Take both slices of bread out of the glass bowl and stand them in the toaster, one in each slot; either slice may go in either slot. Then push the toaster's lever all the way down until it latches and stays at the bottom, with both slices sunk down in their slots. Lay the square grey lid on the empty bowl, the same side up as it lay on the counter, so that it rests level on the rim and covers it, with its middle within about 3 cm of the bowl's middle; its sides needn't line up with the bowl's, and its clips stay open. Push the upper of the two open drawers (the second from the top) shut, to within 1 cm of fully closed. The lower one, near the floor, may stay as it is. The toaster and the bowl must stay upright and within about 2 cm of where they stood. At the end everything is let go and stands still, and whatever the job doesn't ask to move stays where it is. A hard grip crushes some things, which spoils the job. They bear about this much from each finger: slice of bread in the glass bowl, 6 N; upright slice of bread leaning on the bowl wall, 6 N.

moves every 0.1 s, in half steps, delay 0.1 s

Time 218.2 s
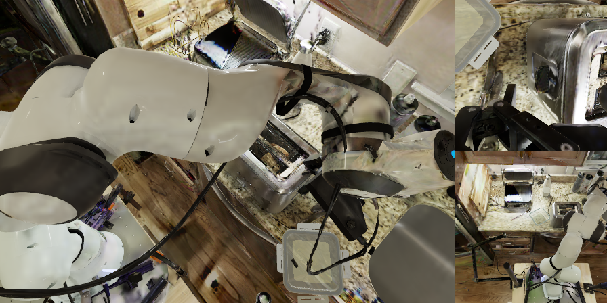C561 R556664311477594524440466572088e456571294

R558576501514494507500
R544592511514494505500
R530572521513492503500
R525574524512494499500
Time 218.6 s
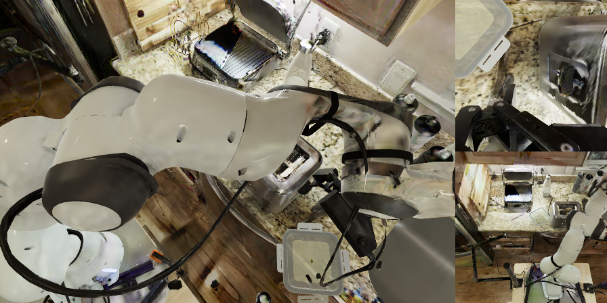C561 R561675308472592526441462571088e464578294

R523574525512494497500
R525580524511496495500
R525586522511496493500
R522588521511496493500
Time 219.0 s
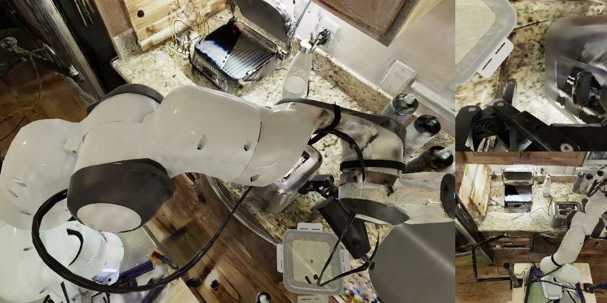C561 R561684309470592526441461570088e468583295

R520586520511496493500
R518582520511498493500
R516578521511498493500
R515560519511498493500
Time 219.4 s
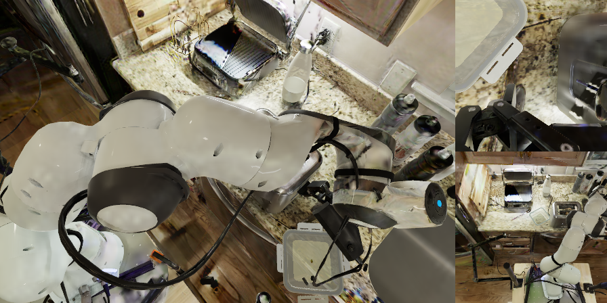C561 R562694309470592526440461570088e471587295

R515560519511498493500
R515558519509498494500
R513560519509498494500
R513552519509498495500
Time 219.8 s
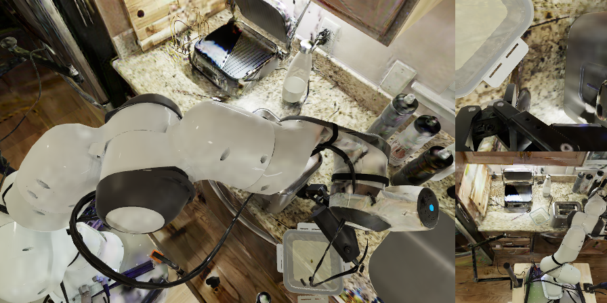C561 R562699309470592526440461570088e472588295

R513550519511498495500
R513548519511498495500
R514546521511498493500
R513548519509498494500
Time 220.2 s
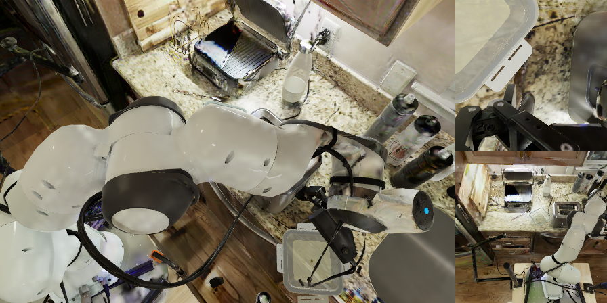C561 R562702309470592527440460570088e473590295

R513548519509498494500
R513548519509498494500
R513542519509498494500
R513536519511498493500
